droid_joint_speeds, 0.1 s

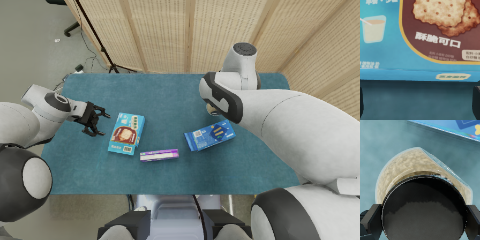R joints 10 20 -7 -113 4 133 100, 613 -212 164, 1 1 -100, -59 81 1, 63. L joints 9 28 12 -115 -39 119 102, 519 353 76, -8 -52 -85, -99 15 0, 85. Camera 239 -21 859, 37 0 -93, 0 -100 0

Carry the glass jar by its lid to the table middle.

[0.00, -0.01, 0.00, -0.01, -0.01, 0.00, 0.01, 0.73, 0.00, 0.00, 0.00, 0.00, 0.00, 0.00, 0.00, 0.00]
